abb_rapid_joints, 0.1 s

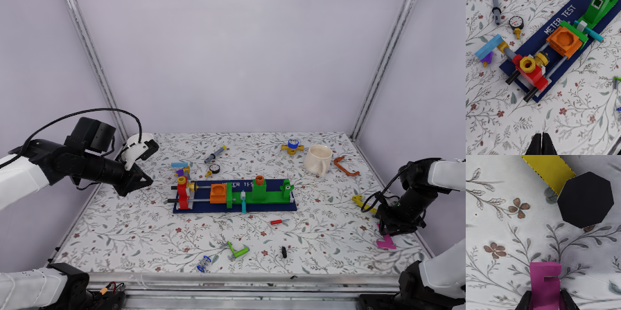R joints -18 86 44 -51 -4 -15, 204 -452 32, -2 8 -100, -5 -100 -8, 21. L joints -20 62 56 -48 17 20, 248 255 212, 44 -47 -76, -73 -68 0, 0. Camera -173 6 660, 77 2 -64, 1 -100 -2
T_ROB_R: MoveAbsJ [-18.3,85.6,43.6,-50.9,-4.2,-15.2], vmax, fine, tool0;
T_ROB_R: g_MoveTo 21.3;
T_ROB_L: MoveAbsJ [-19.9,61.8,56.4,-48.1,17.0,20.5], vmax, fine, tool0;
T_ROB_L: g_MoveTo 0.0;

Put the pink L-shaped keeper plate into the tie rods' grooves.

T_ROB_R: MoveAbsJ [-13.6,83.1,48.6,-59.1,-9.4,-10.5], vmax, fine, tool0;
T_ROB_R: g_MoveTo 0.0;
T_ROB_L: MoveAbsJ [-26.7,65.9,63.3,-50.0,14.6,19.3], vmax, fine, tool0;
